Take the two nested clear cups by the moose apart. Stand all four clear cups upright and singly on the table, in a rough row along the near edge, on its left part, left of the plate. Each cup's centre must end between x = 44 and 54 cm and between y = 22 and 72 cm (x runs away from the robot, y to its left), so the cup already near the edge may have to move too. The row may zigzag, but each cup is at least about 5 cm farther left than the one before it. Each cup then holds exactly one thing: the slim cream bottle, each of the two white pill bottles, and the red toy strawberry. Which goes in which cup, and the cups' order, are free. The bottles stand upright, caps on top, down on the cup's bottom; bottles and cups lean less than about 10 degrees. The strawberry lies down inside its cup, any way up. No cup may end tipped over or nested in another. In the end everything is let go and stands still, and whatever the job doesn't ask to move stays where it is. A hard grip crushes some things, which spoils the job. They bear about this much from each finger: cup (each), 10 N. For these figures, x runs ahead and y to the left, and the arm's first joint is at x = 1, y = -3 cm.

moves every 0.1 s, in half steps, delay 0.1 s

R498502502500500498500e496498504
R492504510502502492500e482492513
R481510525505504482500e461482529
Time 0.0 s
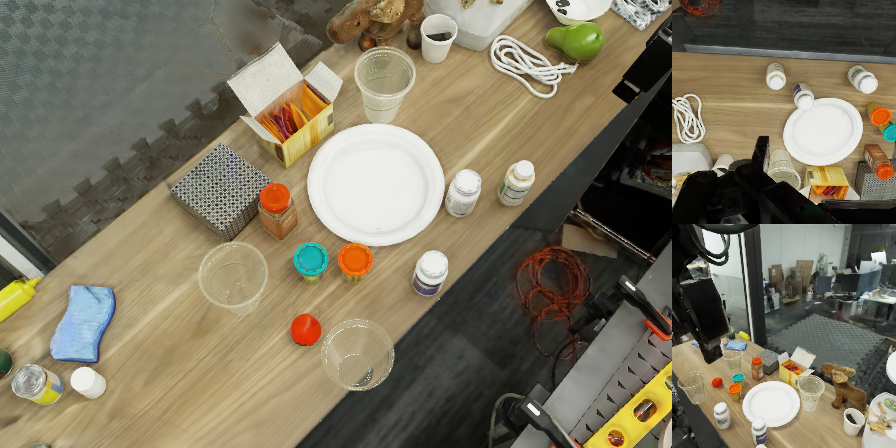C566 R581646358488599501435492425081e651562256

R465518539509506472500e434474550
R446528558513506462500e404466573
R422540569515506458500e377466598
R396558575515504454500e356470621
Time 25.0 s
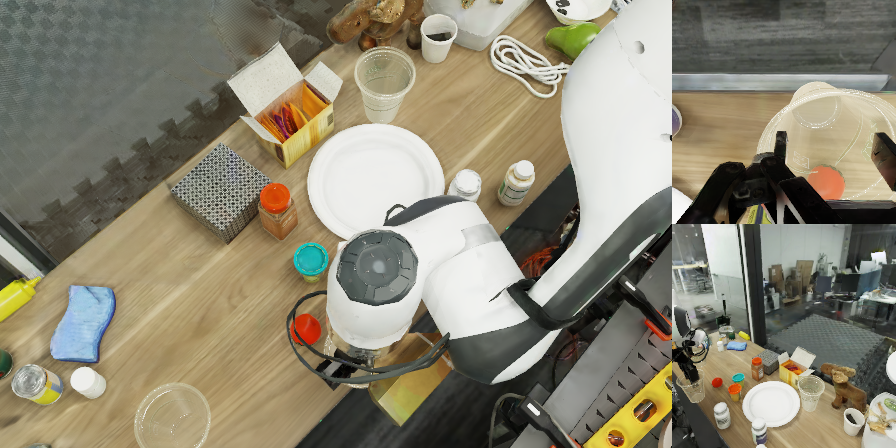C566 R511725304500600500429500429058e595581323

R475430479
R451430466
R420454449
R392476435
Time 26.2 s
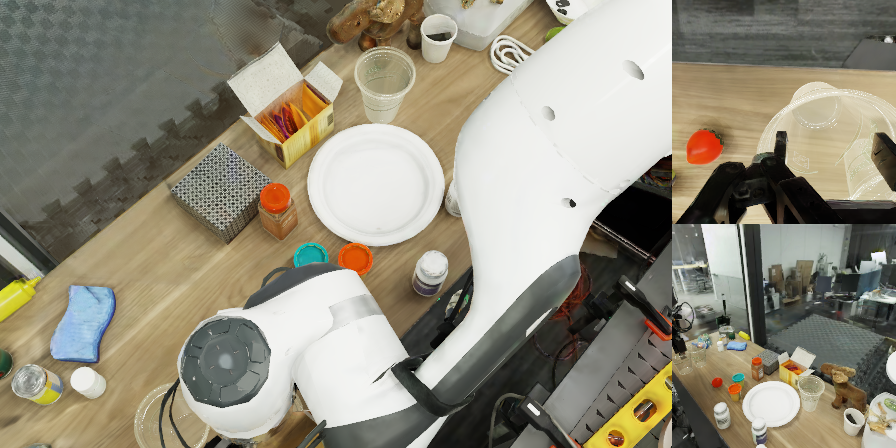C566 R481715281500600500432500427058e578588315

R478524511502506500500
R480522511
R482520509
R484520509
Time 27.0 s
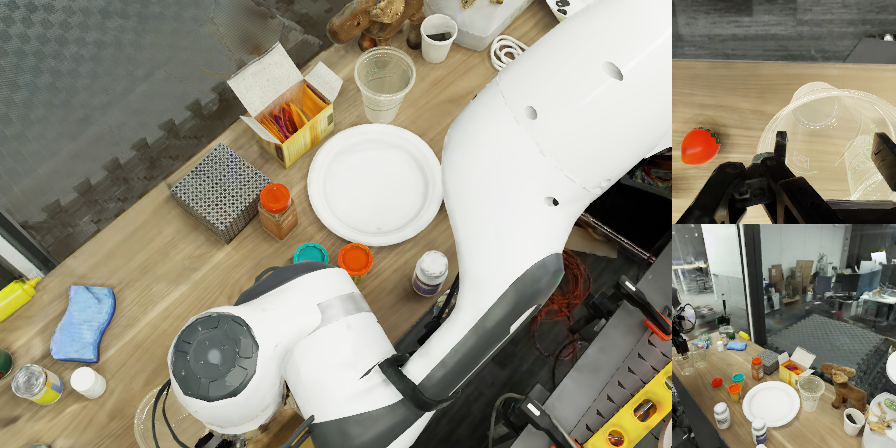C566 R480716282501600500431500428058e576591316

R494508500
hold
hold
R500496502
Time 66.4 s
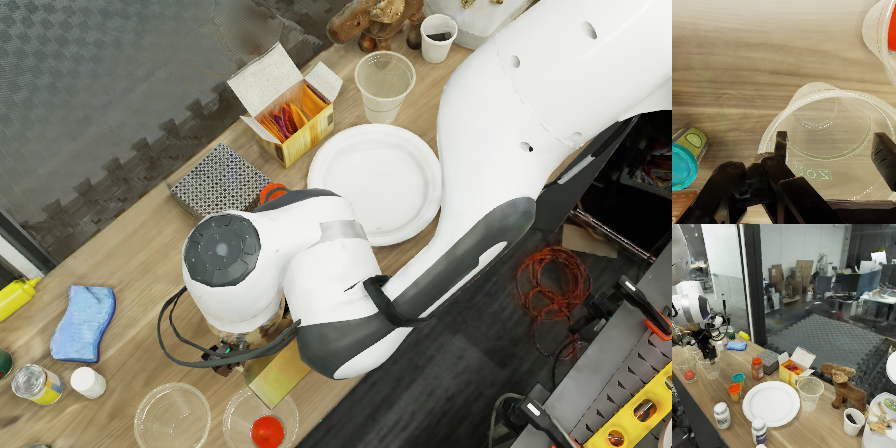C566 R478726308500600500429501429058e577598324

R490506502498500500488
R494502502500500500488
R498498502500500500490
hold
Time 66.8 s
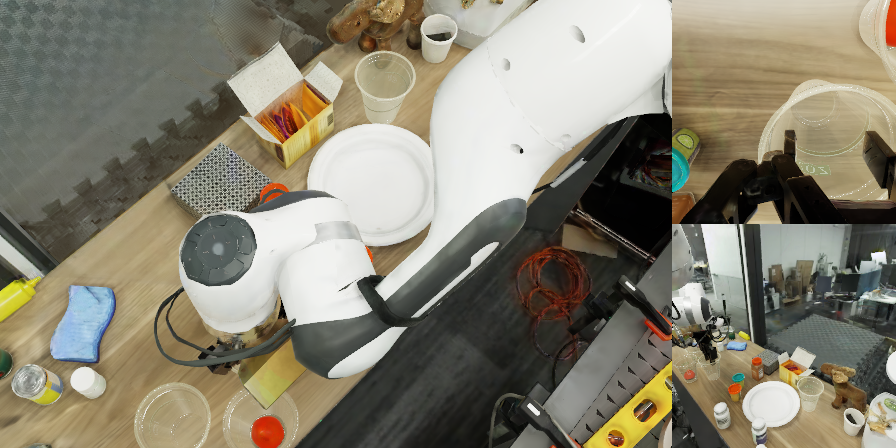C566 R476727308500600499429500430046e576600325

R504496500
R500500500
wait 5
R502466502
R502432500
R517406531
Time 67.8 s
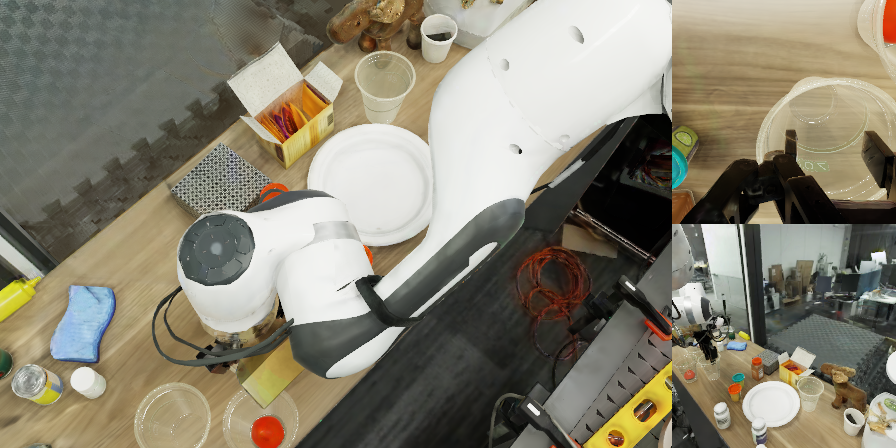C566 R475726308499600500429499430045e577599325

R538390561
R561404602
R582426623
R594454631496498496513
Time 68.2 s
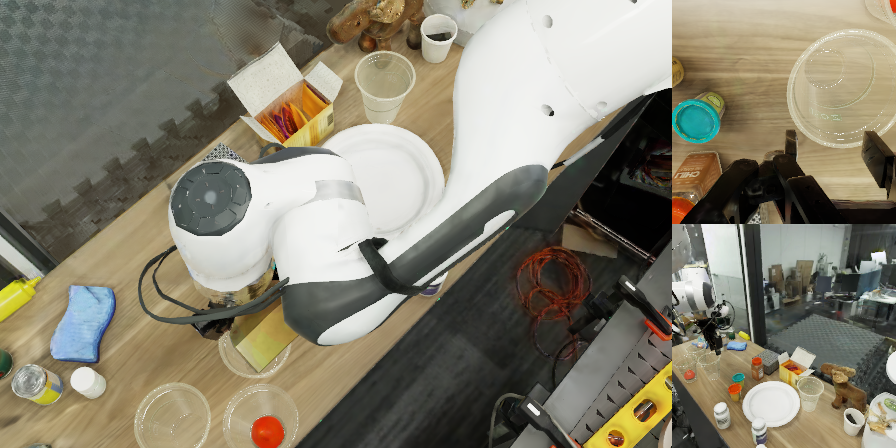C566 R476713319498600501428500430045e583594326

R596470627496496496513
R594480623496496496510
R588484617496496496500
R584484615496496498500
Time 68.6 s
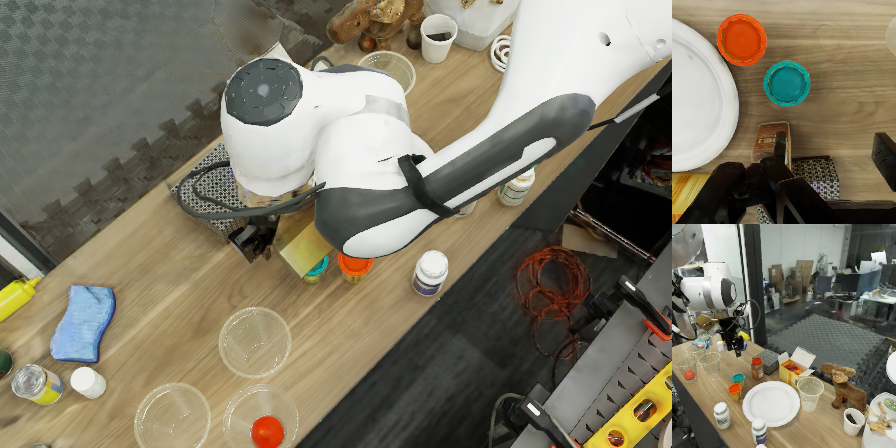C566 R487710342499600502428501431058e594591331

R582486617496496498500
R580486622496496498500
R576486626496496498500
R572488628496496498500
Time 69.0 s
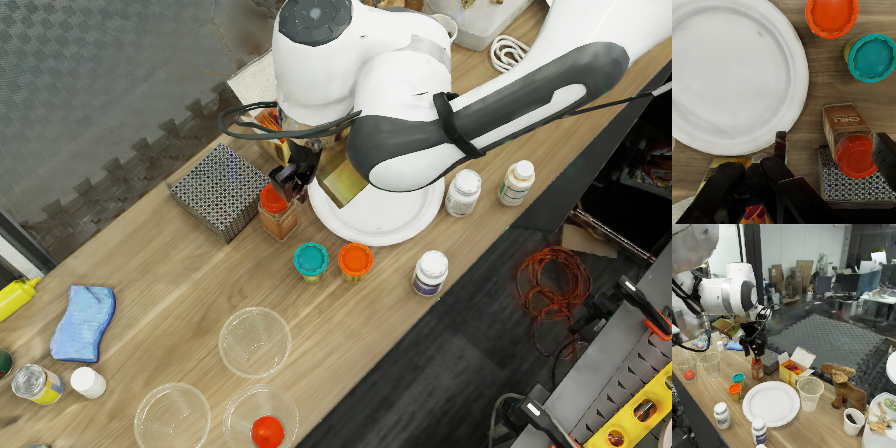C566 R498710363499600502428501431058e602591335

R570490628494496498500
R566494626494496498500
R562500626492496500500
R558508626492496500500
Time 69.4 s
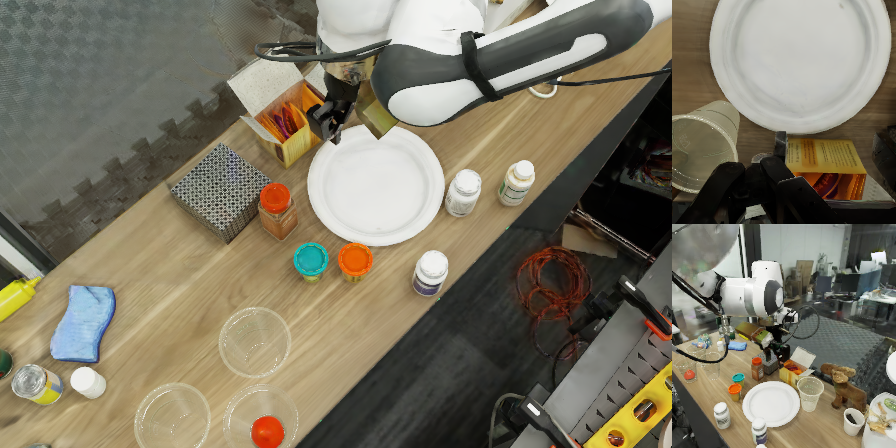C566 R510708385501600504428503430058e608592339

R558514628490496502500
R554520624490498502500
R550524620490498502500
R531520581492498502500
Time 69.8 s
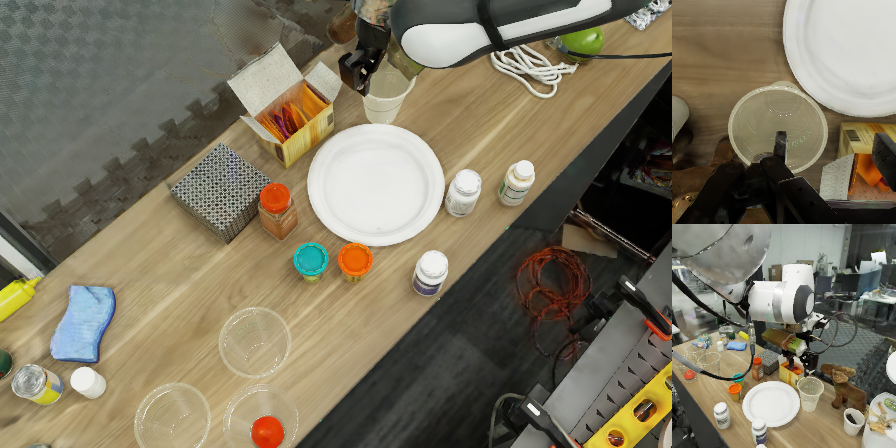C566 R520710406502600504429504430058e612598343

R511512544492498504500
R498506514492496502500
R498500502492496502500
R498496498494496502500
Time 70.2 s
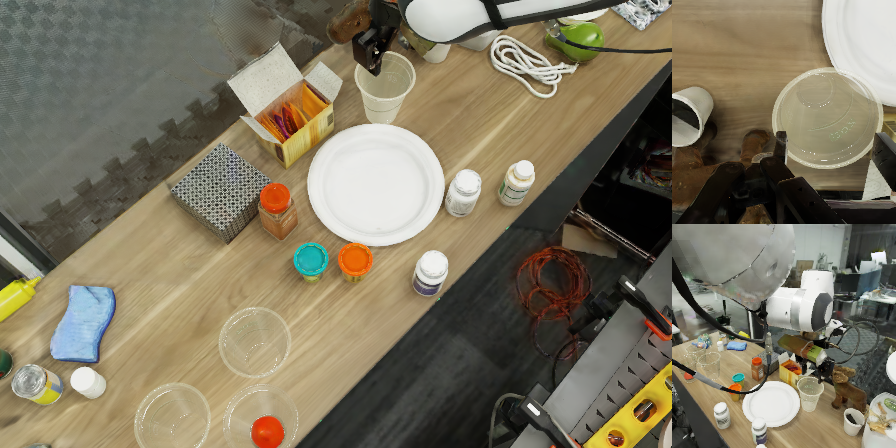C566 R523713415501600503428502430058e612603346

R498494496494498502500
R498494494494498502500
R498494494494498502500
R498494494494498502500
R498496492494498502500
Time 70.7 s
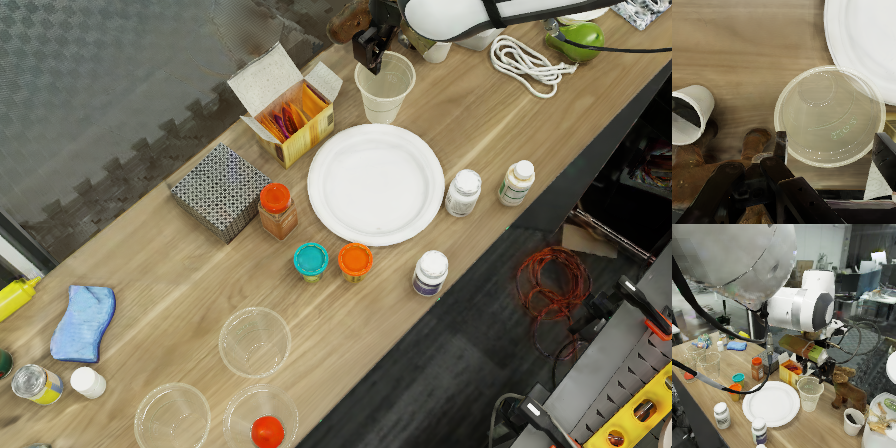C566 R523713416501600503429502430058e612603346

R498496494494498500500
R498496494
R498498496
hold
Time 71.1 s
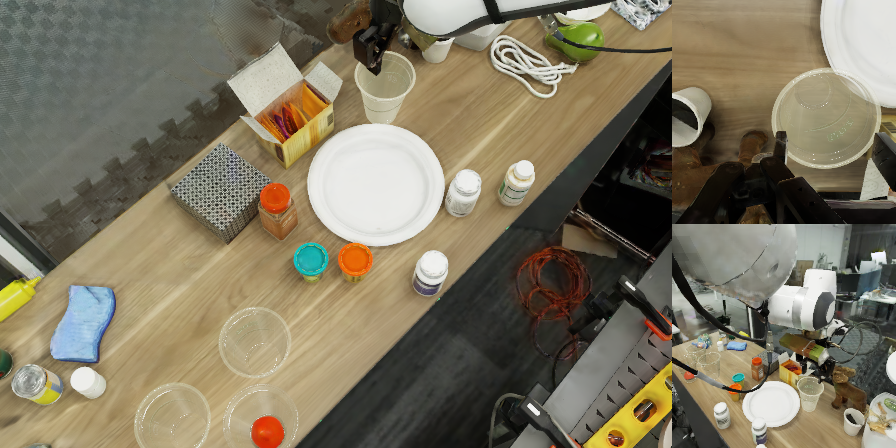C566 R523712415501600500429501429058e612603346

hold
hold
hold
hold
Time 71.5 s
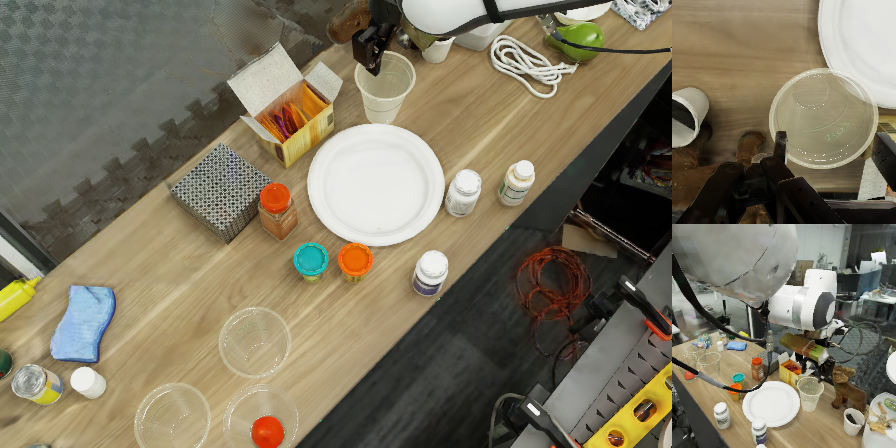C566 R523712415500600500429500429058e612604346

hold
R500524500
R498548498
R498568498
R498580504
R496572510506500502500
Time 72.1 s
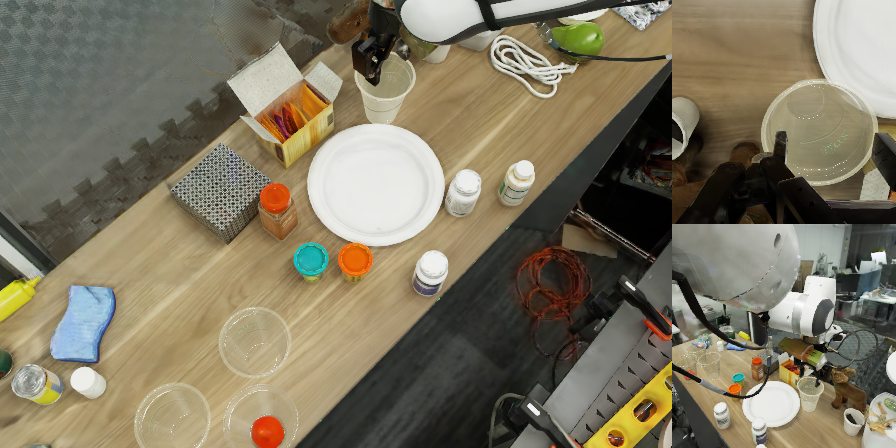C566 R523718412501600497429498429058e612607348

R496558514508500502500
R499546516508500502500
R499536516508500500500
R499524516510500500500
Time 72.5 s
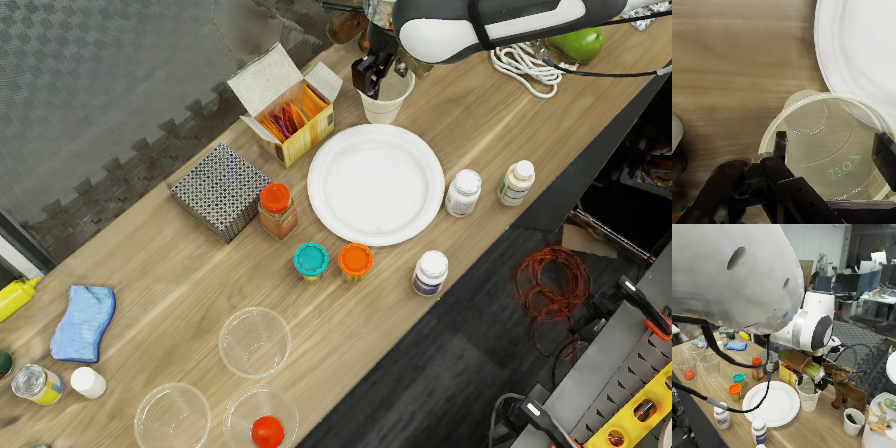C566 R523727412500600496430497429058e611611349

R499516516510500500500
R498512514510500500500
R500512514508502500500
R500512514508502500500
R500512514508502500500
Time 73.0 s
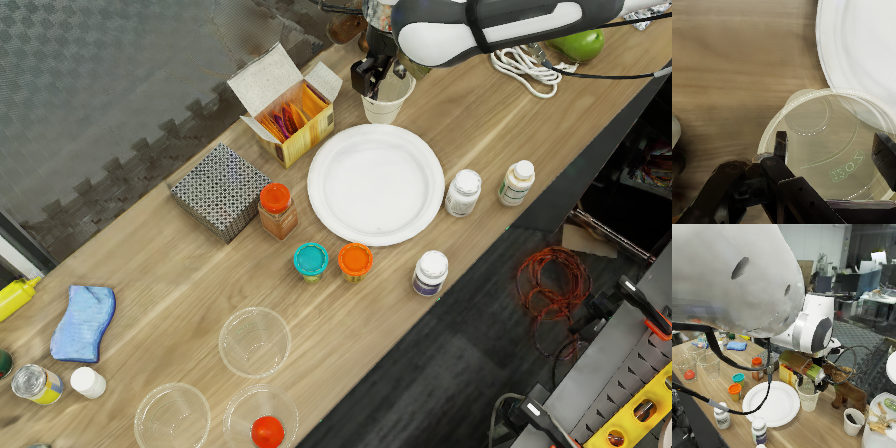C566 R523728412500600496430497429058e610612349

R502510510508502500500
R502510506
R504508502
R504506498
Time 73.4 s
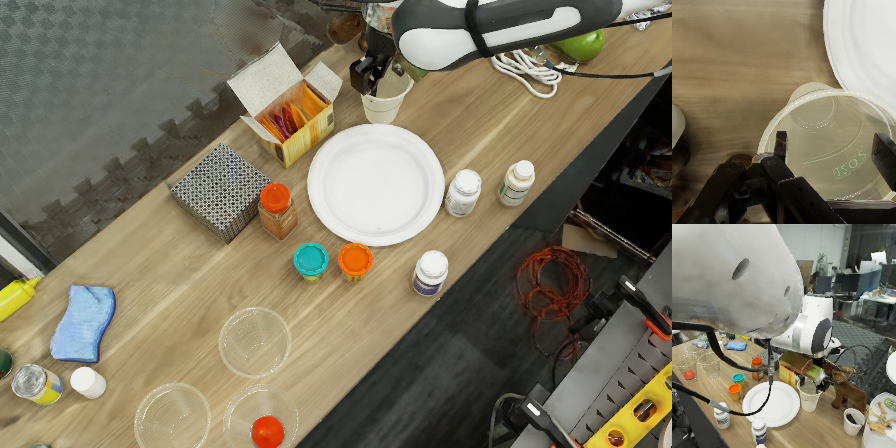C566 R522728414500600500430499429058e610612349

R506506498
R506508498
R506508498
R506508496
R506508496
R506508496
R506508496
R506508496
R506508496
R504502496
R504496496
R504494496
R504492496
R504490496
R504488496
R504484496
R504480496
R506480496
R506480496
R506480496
R506480496
R506480496
R506482496
R506486494
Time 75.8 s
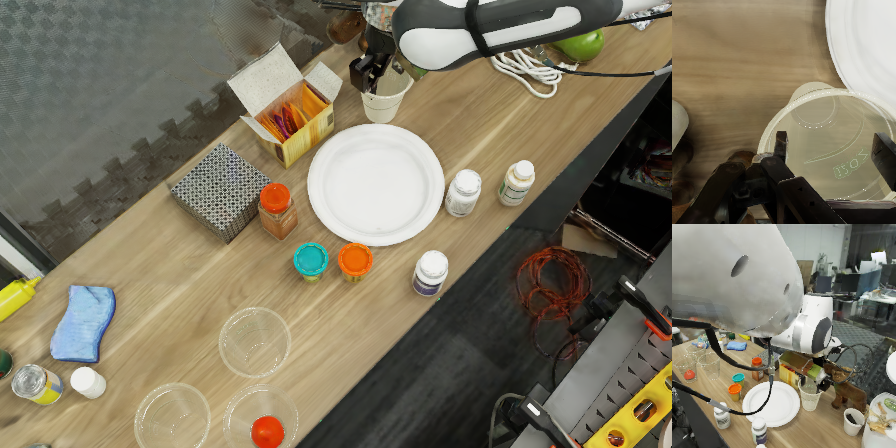C566 R522727415500600501429500429058e610612349

R506490490
R506496488
R504498490
R502500492
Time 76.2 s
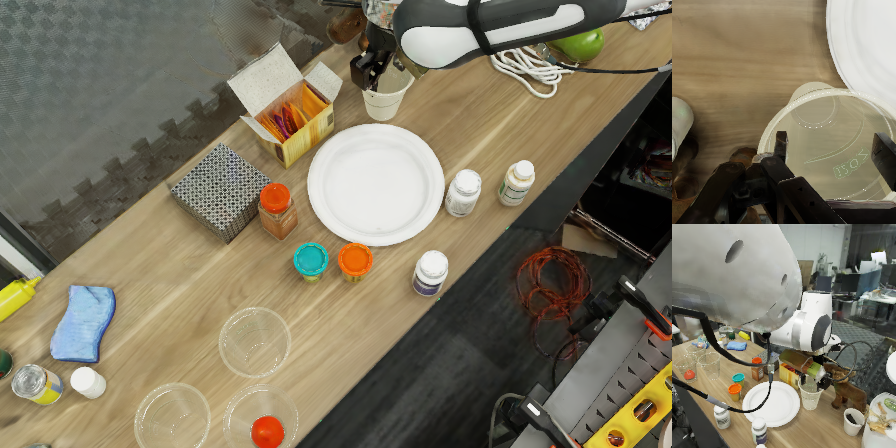C566 R523726415500600501429501429058e610610349

R500500496
hold
hold
hold
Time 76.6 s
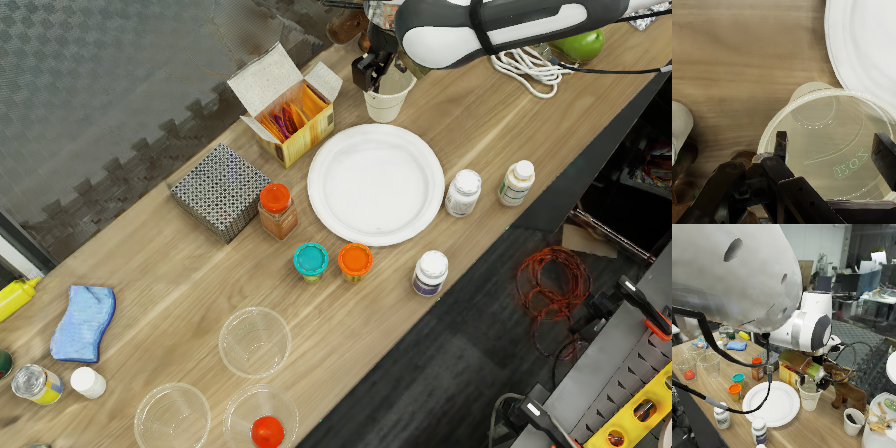C566 R523726414500600500429500429058e610610349

hold
R498470492
R497440484
R501406476
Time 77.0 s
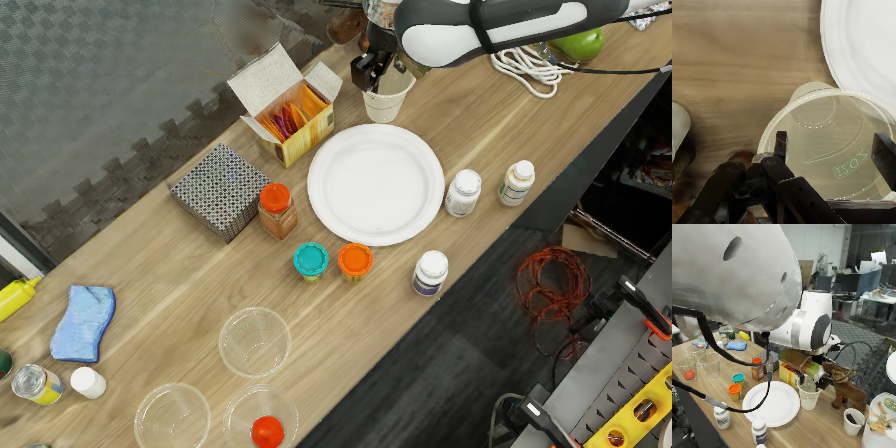C566 R522724413500600500429499430058e611609348

R505384470
R509376460
R511378454
R508400428
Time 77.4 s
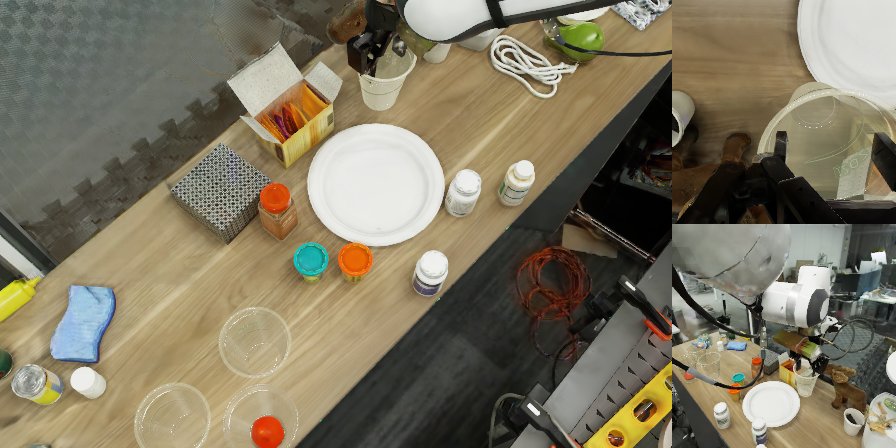C566 R521708409499600499429498429058e614600345

R503418406
R496452378
R492476362
R487492354
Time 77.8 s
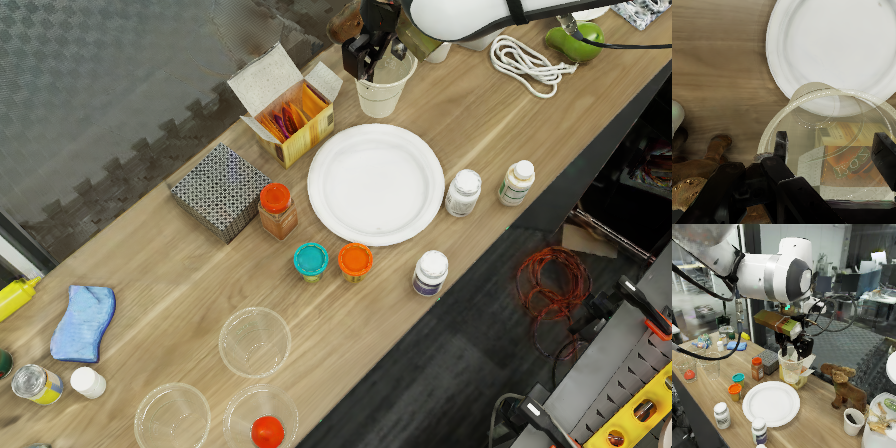C566 R518696394500600498430498429058e616589338

R483498356
R482498359
R482494363506502502500
R480492365506502504500
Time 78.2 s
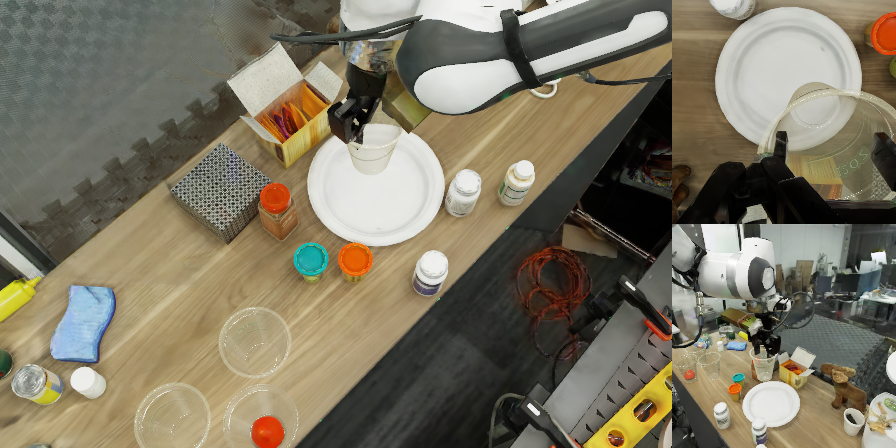C566 R515696373501600497430499429058e616582332

R478490365506502504500
R474490365506502504500
R472490367506502504500
R468490367506502504500
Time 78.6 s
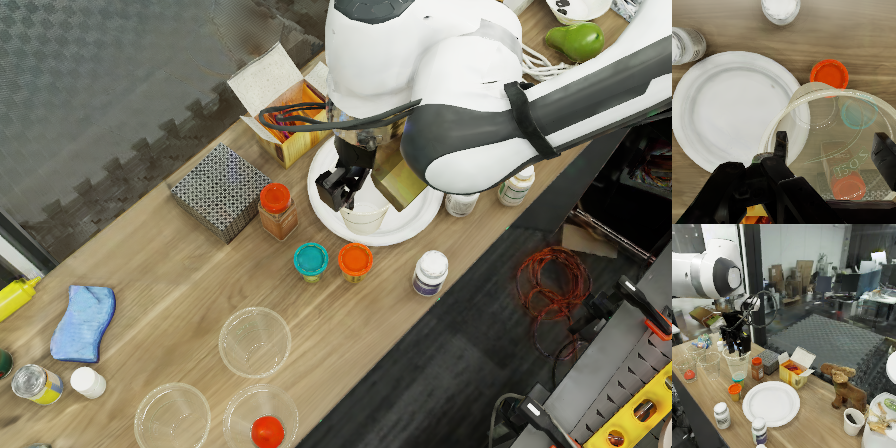C566 R512696347502600497430499429058e614576325

R464490367506502506500
R462488365506502506500
R460488365506502506500
R460508377506500506500
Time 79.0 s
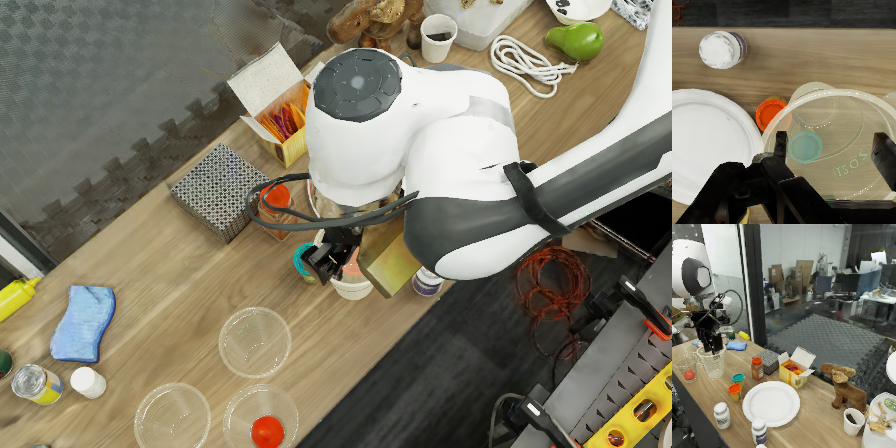C566 R508697327503600497430499429058e610572319

R460526389506500506500
R466560427506500508500
R469586465506500508500
R474602493504500508500
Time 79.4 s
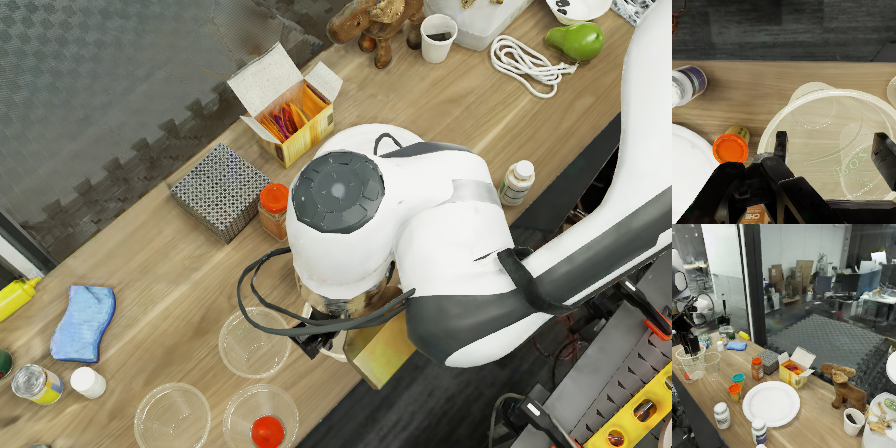C566 R506702307504600499430502429058e603572315

R474610499498500508500
R472582499496500508500
R468554497496500508500
R462526499498500510500
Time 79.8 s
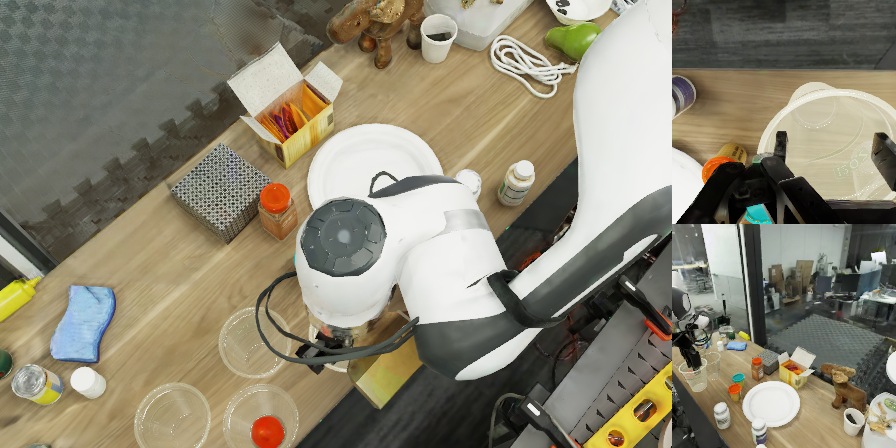C566 R507715306504600500429503430058e597577318

R460512501500498510500
R462506503500498510500
R464504501500498508500
R464504501500498508500
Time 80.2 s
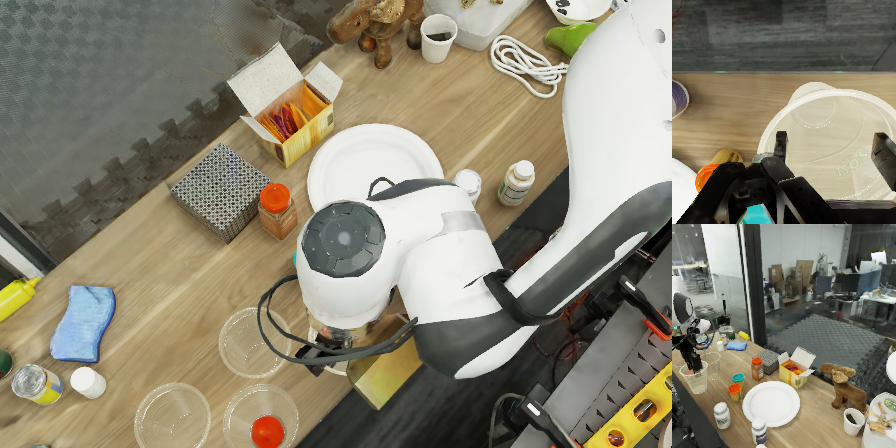C566 R507717306503600499429502430058e595579320

R466504501500498508500
R466504501500498508500
R472506501500498506500
R480506501
R490504500
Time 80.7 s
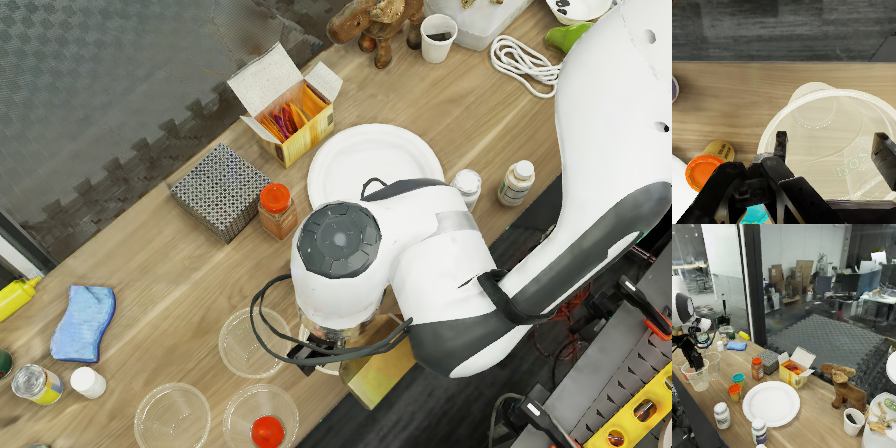C566 R503718306501600500429500429058e594580321

R496500500
hold
hold
hold
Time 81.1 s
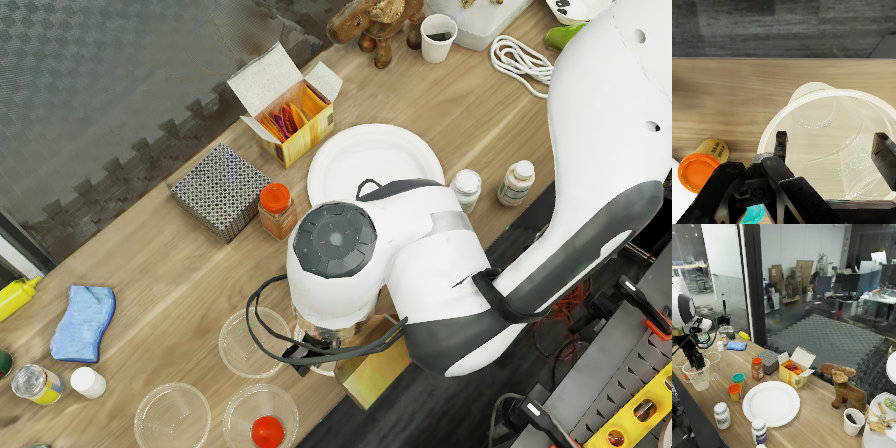C566 R502718306500600499429500429058e594581321

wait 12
R504500498
R504500498
R500522498
R498544498
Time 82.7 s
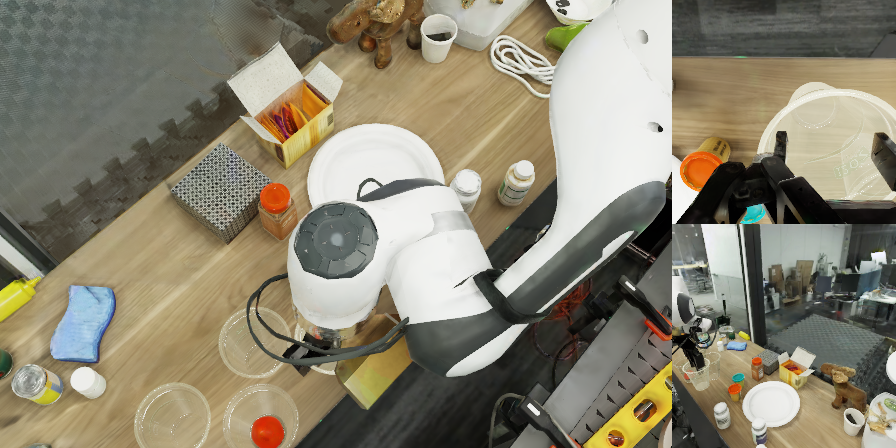C566 R502718307500600500430500429058e594580321

R496550498
R496552496
R494544494
R490536496
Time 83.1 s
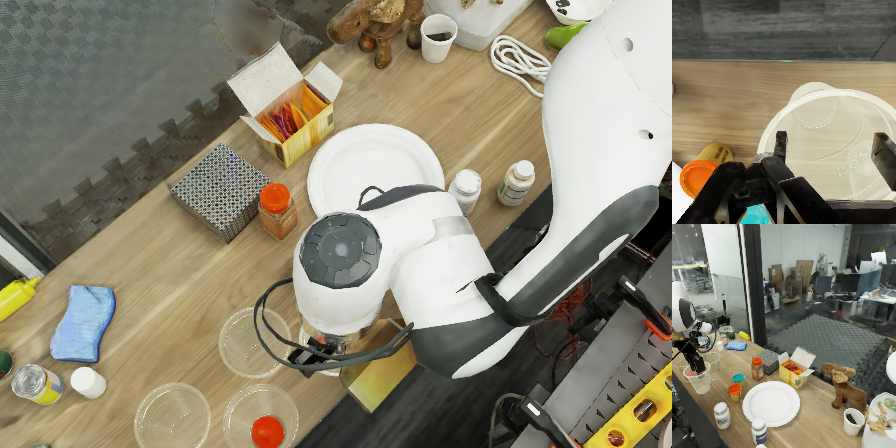C566 R504722307500600501430501429058e592582322

R488530498
R486526498
R486524498
R486522498
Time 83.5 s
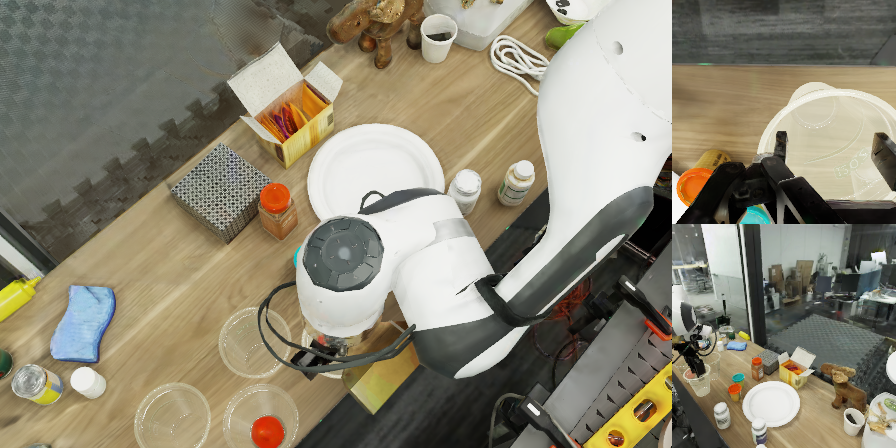C566 R504724307501600501430501429058e592583322

R486520498
R486518498
R484518499
R486516498
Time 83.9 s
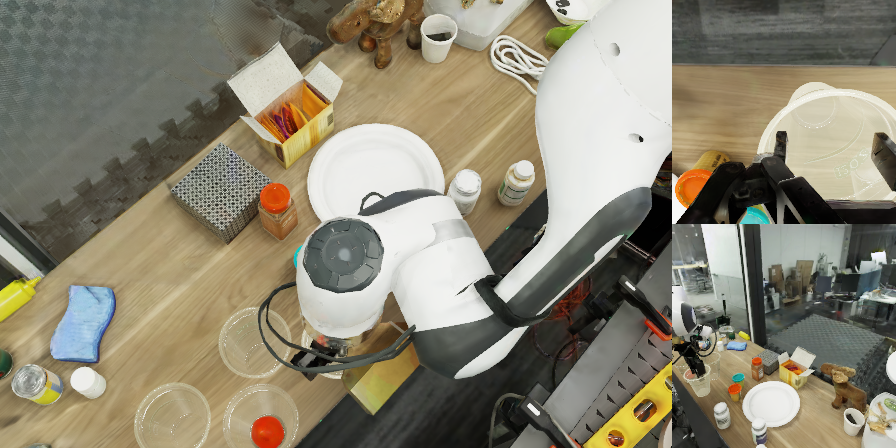C566 R504725307500600501430501429058e591583323

R488512498498500500487
R494508500498500500487
R496502500500500500490
R500500502
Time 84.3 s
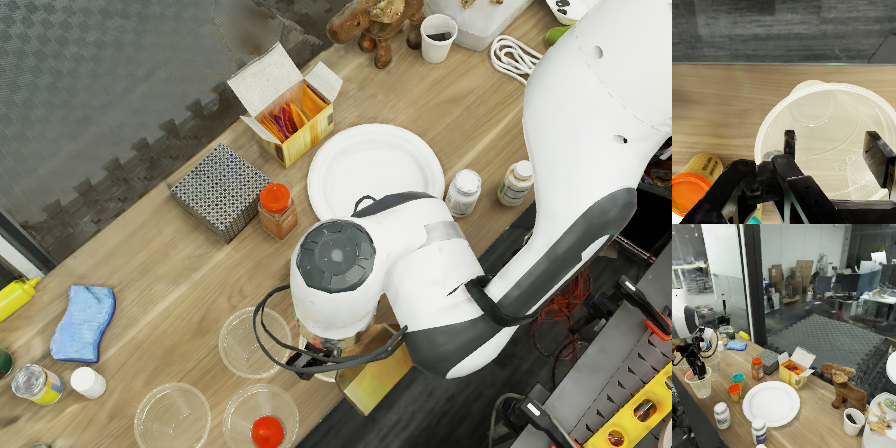C566 R502727306500600499429500429046e589586324

R502496502
R500500500
hold
hold
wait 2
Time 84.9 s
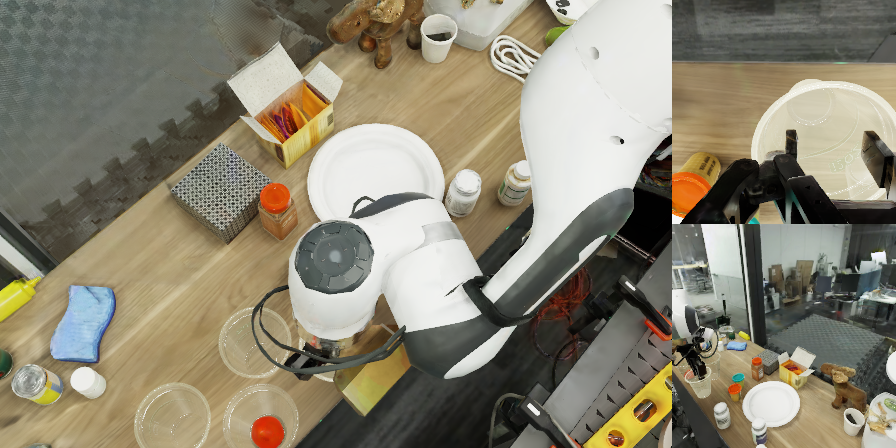C566 R502727306500600499430500429045e589586324

hold
R502466502
R502434502
R525406519498500498500
R553390542
R594406571498498492500
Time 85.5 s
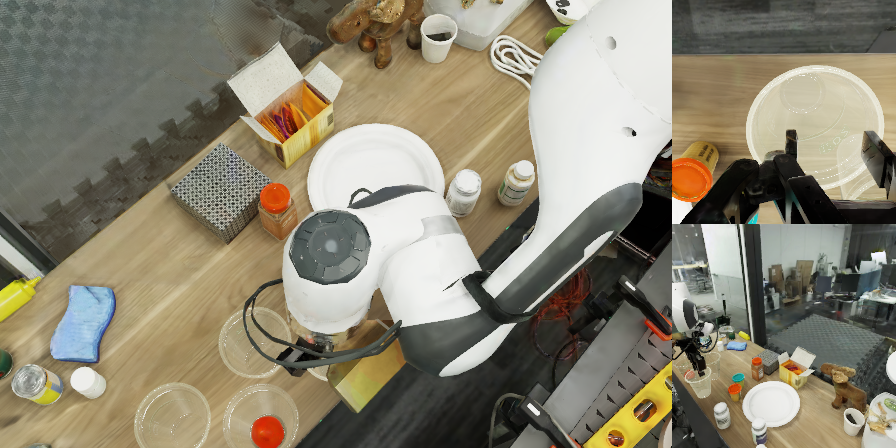C566 R500720307498600498429498430045e593583323

R625430590498496490500
R643454598496496490508
R647470595496496490508
R645480591494496490506
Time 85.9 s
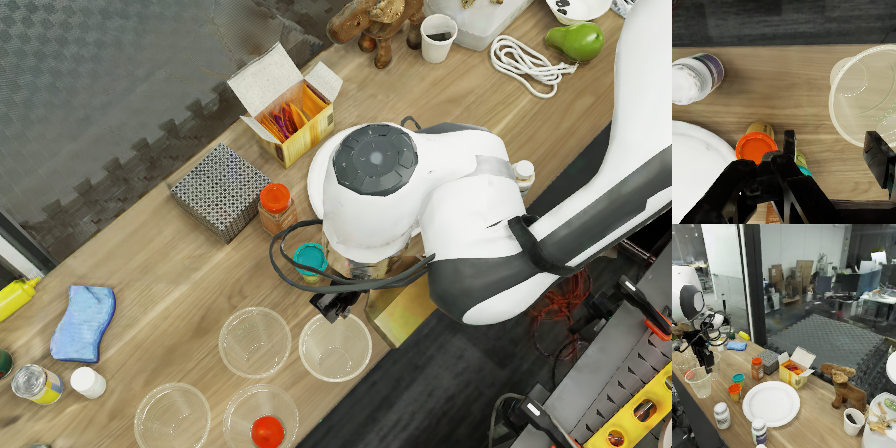C566 R512710322500600497428498431050e607575321

R641486588494494490500
R637490584494494490500
R635492584494494490500
R633492584494494490500
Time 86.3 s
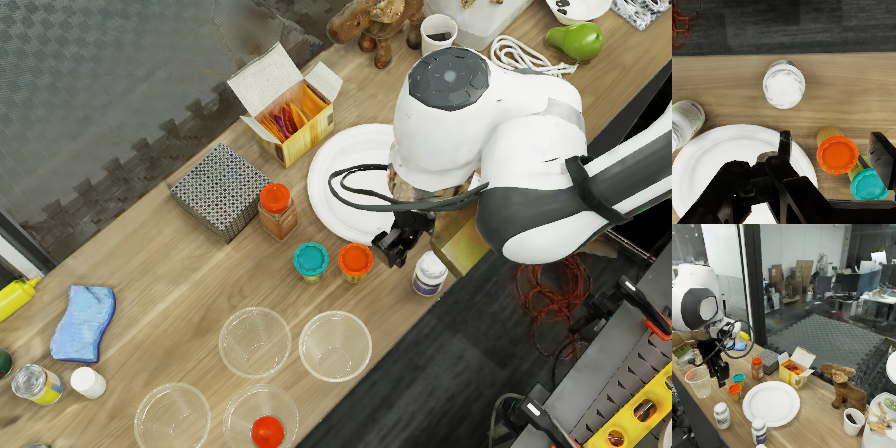C566 R531709338503600495428498431053e620571320

R629492584494494490500
R627494582494496490500
R625494582494496490500
R623498582494496490500
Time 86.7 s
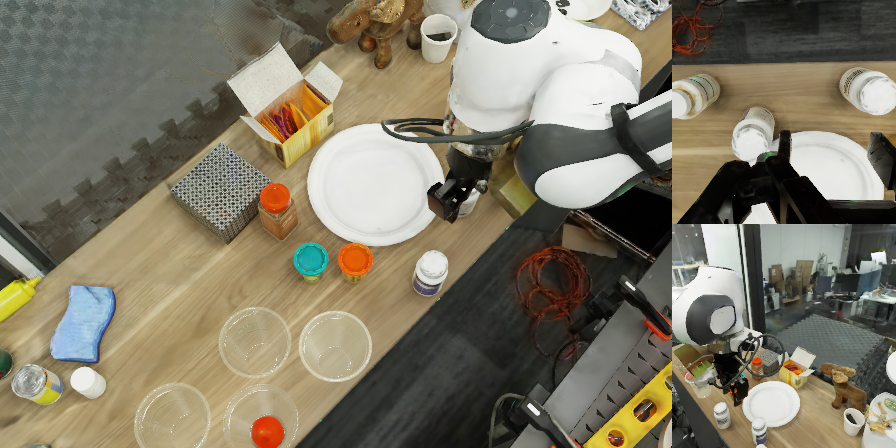C566 R549709354506600493428499431053e629570320

R621502586494494492500
R615510588494494494500
R611516587496494496500
R578512558496494498500
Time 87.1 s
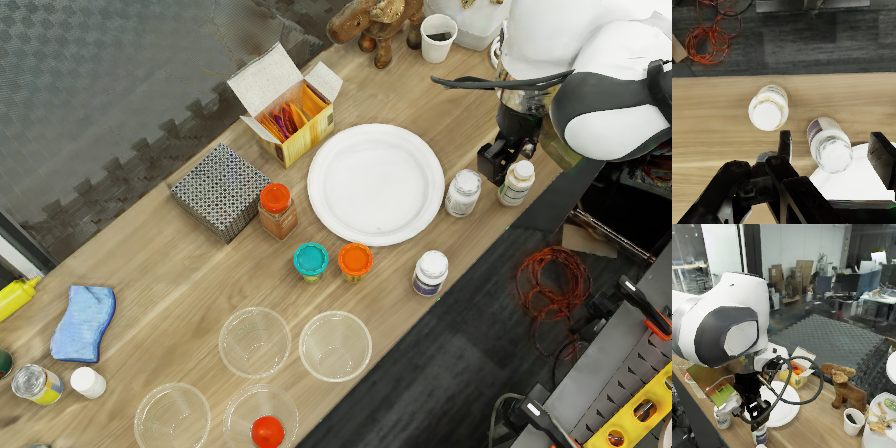C566 R566711368509599492427501431053e635571320

R545508529496494500500
R518504507494494500500
R508500500496492500500
R508498498496492498500
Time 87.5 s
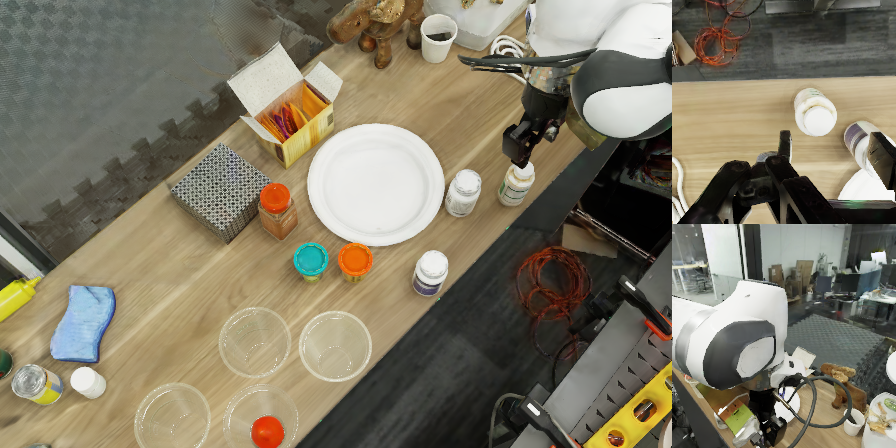C566 R573712374509599491427501432053e638572321

R508498498496494498500
R508498498496494498500
R506498498496494498500
R506500498496494498500
R504500498496494500500
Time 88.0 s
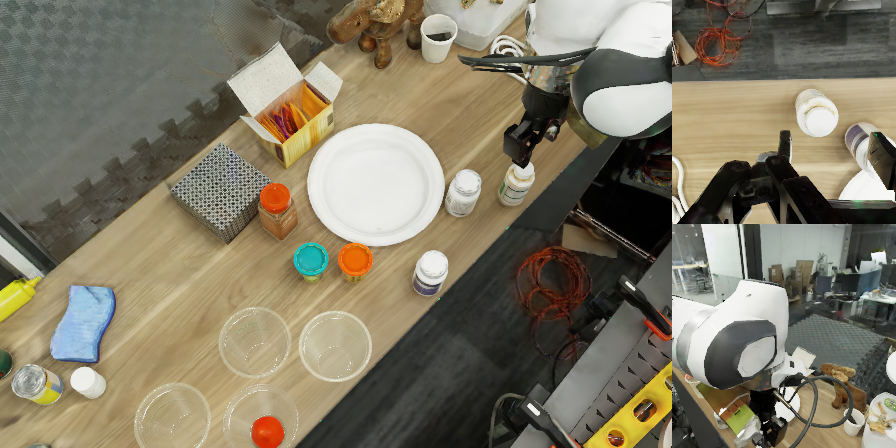C566 R574712374510599491428501431053e639572321

hold
hold
hold
hold
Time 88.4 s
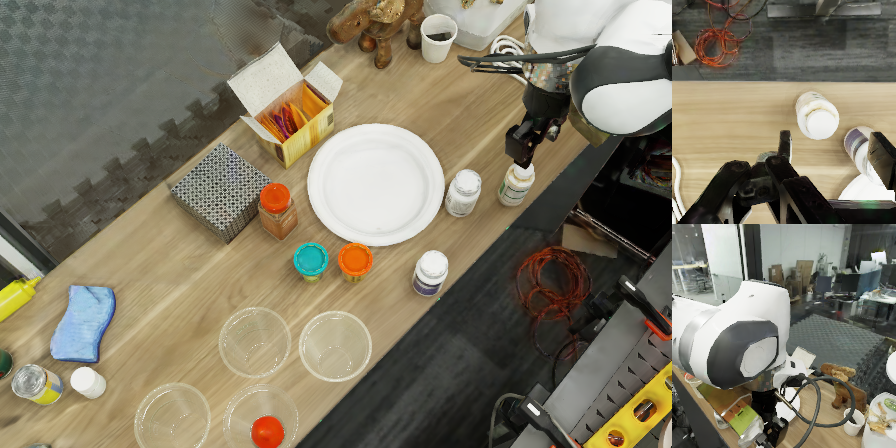C566 R574712374510599490430500429053e639573322

R496522498
R492546498
R492562498
R490572500
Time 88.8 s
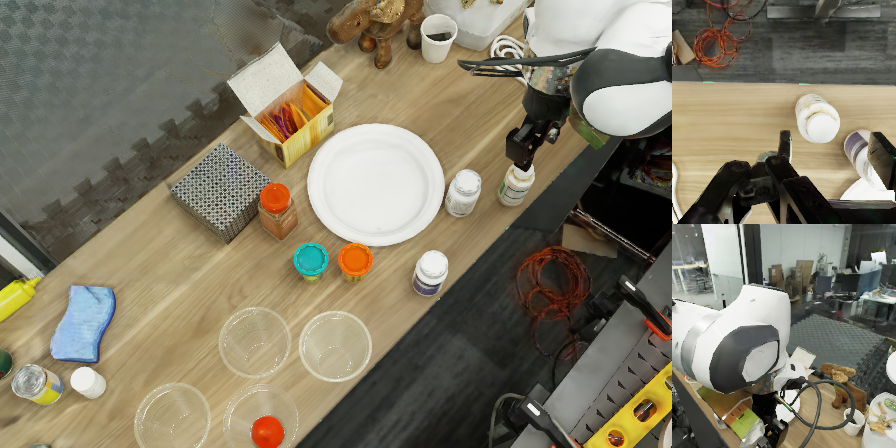C566 R575714374510599490431500428053e639574323

R488562500502506502500
R488550502504506502500
R488532504504506502500
R488522506504506502500
